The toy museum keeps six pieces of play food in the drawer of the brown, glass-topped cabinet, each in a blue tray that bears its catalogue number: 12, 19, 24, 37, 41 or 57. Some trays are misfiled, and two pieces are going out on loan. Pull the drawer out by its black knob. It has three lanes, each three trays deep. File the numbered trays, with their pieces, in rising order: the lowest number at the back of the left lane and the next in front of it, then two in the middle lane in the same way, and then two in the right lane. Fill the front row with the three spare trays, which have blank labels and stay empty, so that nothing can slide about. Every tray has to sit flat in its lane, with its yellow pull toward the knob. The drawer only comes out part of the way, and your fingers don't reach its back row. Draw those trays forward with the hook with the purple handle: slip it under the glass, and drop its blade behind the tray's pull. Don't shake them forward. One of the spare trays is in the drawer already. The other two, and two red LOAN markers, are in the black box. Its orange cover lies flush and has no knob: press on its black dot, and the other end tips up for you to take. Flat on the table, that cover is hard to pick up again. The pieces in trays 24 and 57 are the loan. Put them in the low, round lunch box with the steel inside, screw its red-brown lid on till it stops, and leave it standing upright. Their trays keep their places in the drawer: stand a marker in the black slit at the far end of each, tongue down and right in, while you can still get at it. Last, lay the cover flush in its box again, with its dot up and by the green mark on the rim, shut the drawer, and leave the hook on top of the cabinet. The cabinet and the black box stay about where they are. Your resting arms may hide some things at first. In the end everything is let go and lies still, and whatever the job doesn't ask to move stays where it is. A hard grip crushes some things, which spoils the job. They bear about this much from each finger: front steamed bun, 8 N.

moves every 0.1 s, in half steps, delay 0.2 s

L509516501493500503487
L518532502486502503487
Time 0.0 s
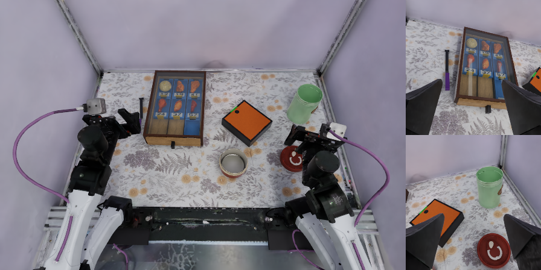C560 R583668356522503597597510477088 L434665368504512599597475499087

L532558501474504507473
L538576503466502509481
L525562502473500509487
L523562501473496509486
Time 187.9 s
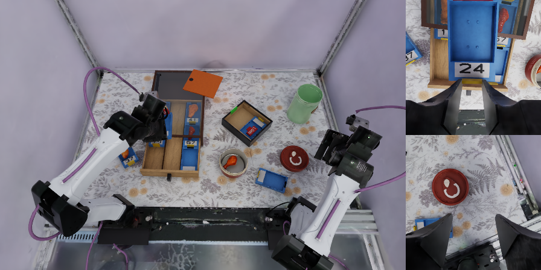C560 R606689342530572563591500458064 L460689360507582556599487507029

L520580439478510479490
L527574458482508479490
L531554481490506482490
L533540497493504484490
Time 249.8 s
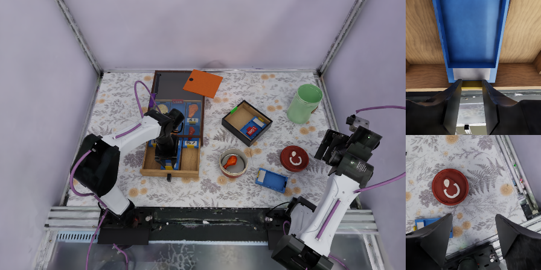C560 R606689342530572563591500458064 L464725346502600497600498497030

L494498501
L494498501
L496498500
L496498500
L496498500
L496498500
hold
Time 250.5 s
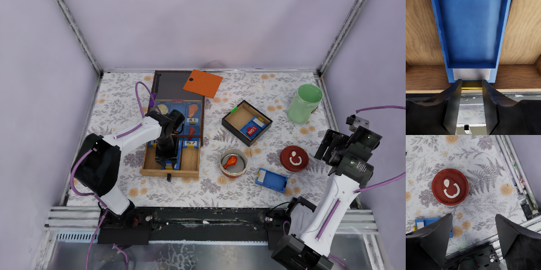C560 R606689342530572563591500458064 L464726346502600497600498497030

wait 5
L502506497496500502507
L505514496491500504500
L507514497491500504500
L508518495492500502514
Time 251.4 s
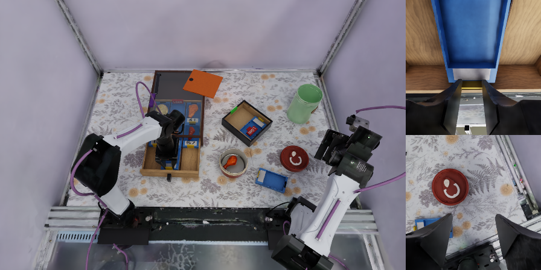C560 R606689342530572563591500458064 L464726346501600497600499496030

L508516498496500500509
L514512497497500498506
L516516493494500494500
L516520489493502493500
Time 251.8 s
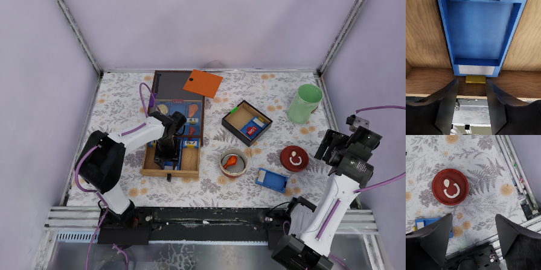C560 R606689342530572563591500458064 L463728346496600496600504497040

L518520486492502490500
L520514487492502490500
L522510488493502489500
L521506489493502489500
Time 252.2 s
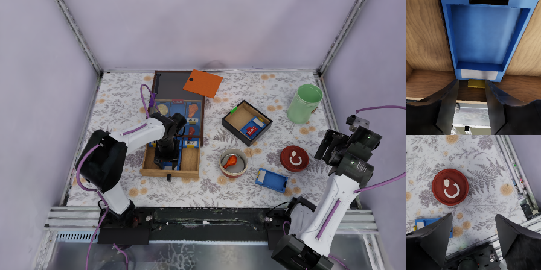C560 R606689342530572563591500458064 L462730346494600495600506498039

L522506488493502489500
L522504488492502490500
L522504488492502490500
L519504488492502490500
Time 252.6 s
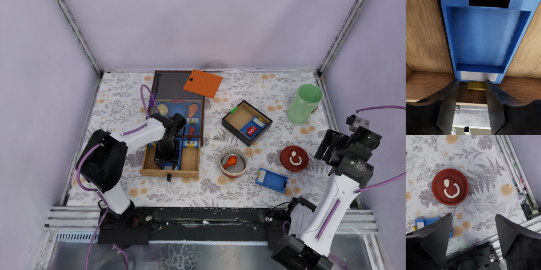C560 R606689342530572563591500458064 L462731346494600496600506498039

L518502490494502491500
L513500491495502492500
L509498494496502495500
L504498498
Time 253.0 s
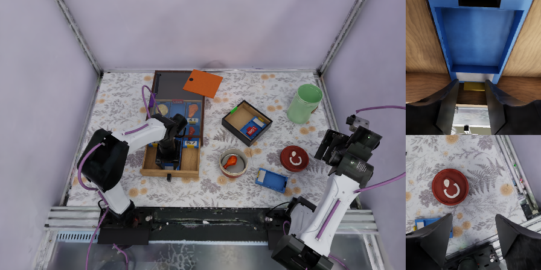C560 R606689342530572563591500458064 L464731345497600494600503497039

hold
hold
hold
hold
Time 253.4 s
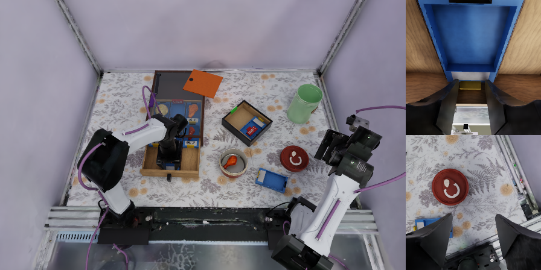C560 R606689342530572563591500458064 L465731345499600493600501497039

L500482504505500496500
L500466507509500494500
L501442510520500487500
L503420511532500480500
L504414517543498477500
L504424517545498481500
L518462535542496493507
L535490560544494502507
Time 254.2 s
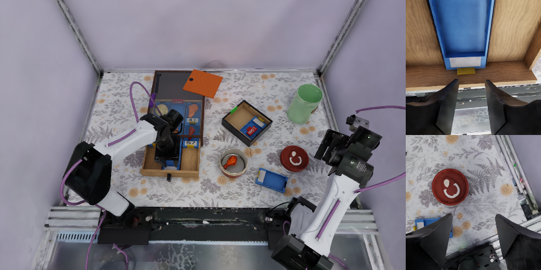C560 R606689342530572563591500458064 L466721347509599508600491496039

L534504562536494506505
L539510577540490508500
L541506589544488509500
L543502589543490506500
